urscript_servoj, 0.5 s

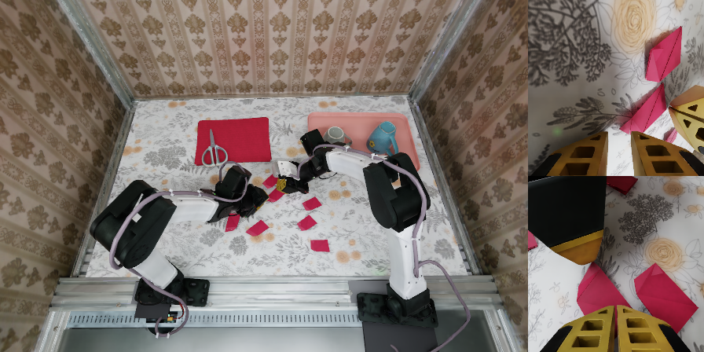R joints 27 127 85 -31 -47 -68, 335 24 27, -19 73 -66, 97 25 0, 0. L joints -35 94 35 9 13 -75, 289 77 18, 40 -52 -75, 48 -58 66, 14. Camera -93 20 851, 49 6 -87, 8 -100 -2
servoj([0.4770, 2.2163, 1.4768, -0.5386, -0.8231, -1.1861]) # right
rq_move(255) # right
servoj([-0.6129, 1.6426, 0.6080, 0.1573, 0.2257, -1.3104]) # left
rq_move(216) # left

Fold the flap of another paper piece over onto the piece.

servoj([0.4817, 2.2437, 1.4764, -0.5257, -0.8225, -1.1830]) # right
servoj([-0.6201, 1.6769, 0.6306, 0.1710, 0.2060, -1.3216]) # left
rq_move(214) # left
